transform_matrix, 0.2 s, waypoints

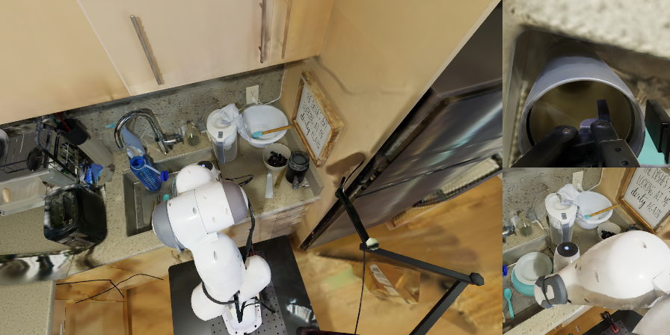R 429 24 172, -2 5 -100, -26 96 6, 32. Camera -70 -39 1309, 49 -14 -86, -28 -96 0
matrix: -0.966 -0.258 -0.019 0.429 -0.259 0.964 0.053 0.024 0.004 0.056 -0.998 0.172; gripper: 0.032

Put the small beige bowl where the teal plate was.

matrix: -0.966 -0.259 -0.020 0.429 -0.259 0.964 0.053 0.025 0.006 0.057 -0.998 0.177; gripper: 0.031
